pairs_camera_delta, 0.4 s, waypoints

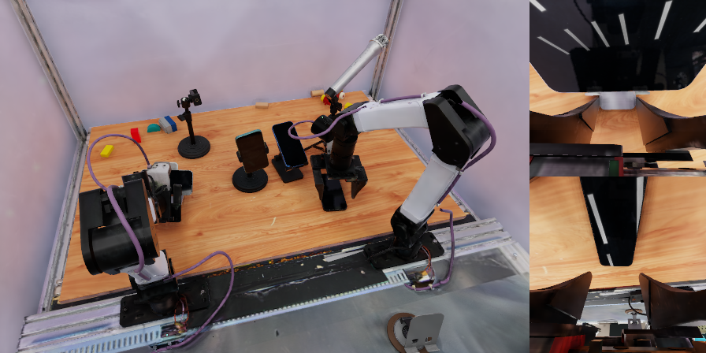R 205 48 979, 0 64 77, 100 -4 4, 85. L -280 98 981, 3 -10 99, 100 2 -3, 66. Camera 779, 0 -71 -70

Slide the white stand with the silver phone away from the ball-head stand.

R: position x=+0 y=+0 z=+0 grip=-1 | L: position x=-9 y=+3 z=+2 rotation rx=-1.3 ry=-8.8 rz=-9.2 grip=-41
